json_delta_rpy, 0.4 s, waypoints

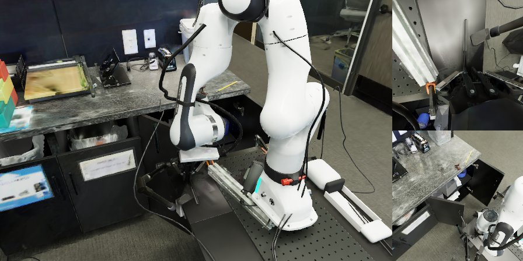R 219 263 301, -4 12 -99, 3 99 11, 21. Camera -589 482 1097, 78 -25 -57, -30 -95 0

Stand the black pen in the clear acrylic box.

{"arm": {"position": {"x": -1.0, "y": -7.0, "z": -7.8}, "rotation": {"roll": -0.8, "pitch": -0.5, "yaw": 1.1}}}
